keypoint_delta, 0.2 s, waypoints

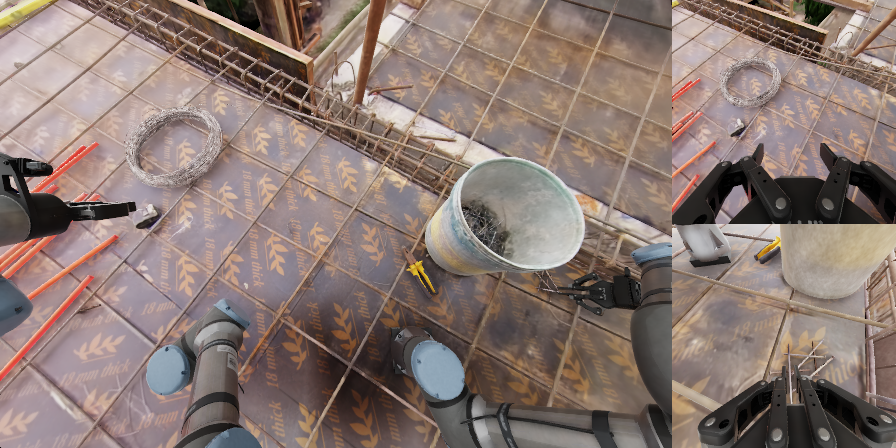R 756 836 15, -54 83 12, 21 0 98, 15. L -508 461 192, 1 88 48, 100 0 -2, 87. Camera 886, -3 95 30, 100 3 0

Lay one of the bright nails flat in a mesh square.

R481502502511507501511505501
